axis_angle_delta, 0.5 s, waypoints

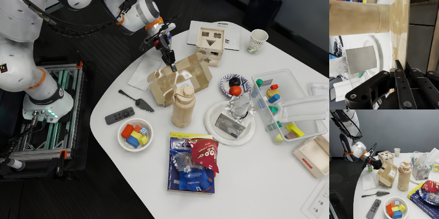R 550 135 105, 37 -76 -54, -23 48 -84, 7. Camera 468 -508 918, 3 46 -88, 100 -6 0

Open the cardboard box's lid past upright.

position: 3.2 -4.5 5.8; rotation: 0.90 0.43 -0.02 35.9; gripper: 0.0
